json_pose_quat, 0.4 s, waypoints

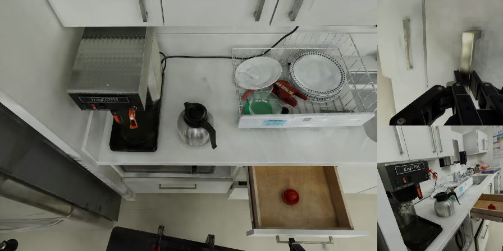R 253 -439 -112, 84 12 -53, 53 7 85, 17. Camera 168 -31 1023, 45 8 -89, 15 -99 -1
{"arm": {"position": [0.253, -0.439, -0.112], "rotation": [0.316, 0.573, 0.662, 0.367], "gripper": 0.017}}

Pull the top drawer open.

{"arm": {"position": [0.240, -0.441, -0.103], "rotation": [0.317, 0.572, 0.660, 0.370], "gripper": 0.038}}
